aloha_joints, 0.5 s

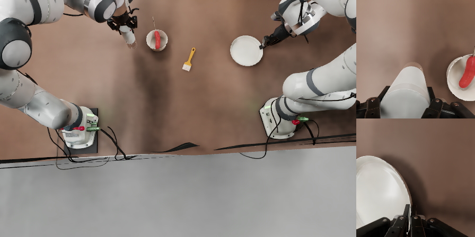R joints -16 9 12 -153 47 148 -59, 366 -484 27, -7 43 -90, 17 -89 -43, 5. L joints -35 5 1 -135 0 140 -37, 424 249 138, -1 0 -100, 7 -100 0, 60. Camera -214 14 1116, 17 -1 -98, -5 -100 0
[-0.612, 0.093, 0.020, -2.357, 0.006, 2.446, -0.651, 0.68, -0.272, 0.165, 0.214, -2.677, 0.818, 2.590, -1.025, 0.05]

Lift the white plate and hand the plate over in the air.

[-0.611, 0.093, 0.020, -2.358, 0.006, 2.448, -0.651, 0.23, -0.162, -0.051, 0.284, -2.726, 0.813, 2.506, -0.762, 0.00]
